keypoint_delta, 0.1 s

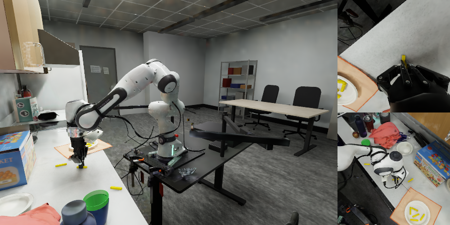R -461 462 826, 0 100 0, -1 0 -100, 9. Camera 612, 0 21 98, 100 0 0

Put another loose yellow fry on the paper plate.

R497478505501500492499500509
